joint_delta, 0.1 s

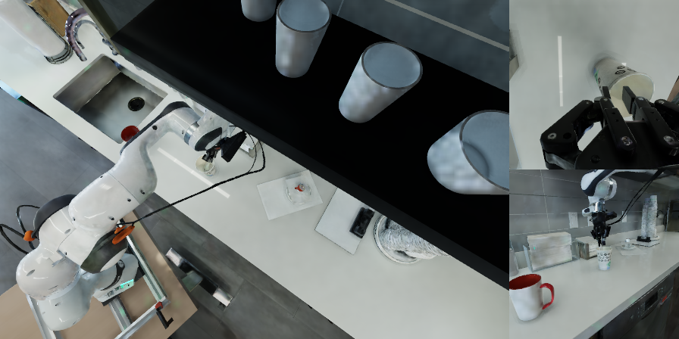R joints -6 37 19 -72 -6 92 -101, 647 105 132, -29 4 -96, -89 -39 25, 24. Camera 593 -266 982, 19 23 -95, 78 -63 0

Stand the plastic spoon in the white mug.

R497489500478500523501499
